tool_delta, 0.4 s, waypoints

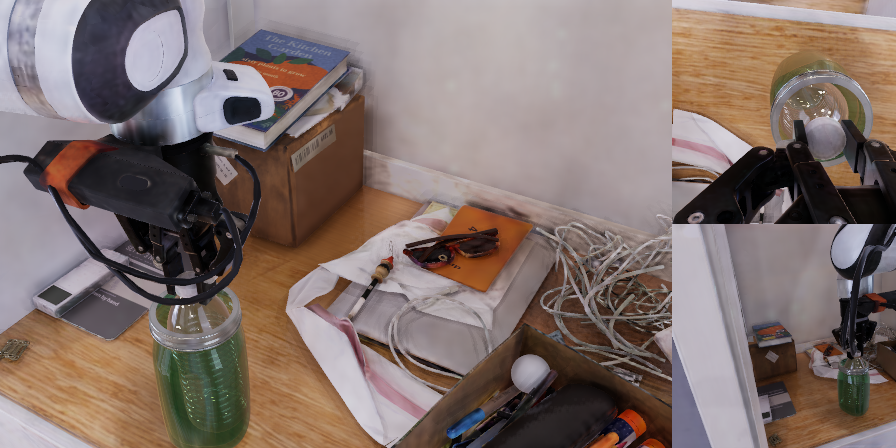R -136 463 576, 2 100 0, -90 2 43, 31. Camera 666, 0 57 83, 100 0 0

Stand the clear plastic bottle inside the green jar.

R508504502498501500470
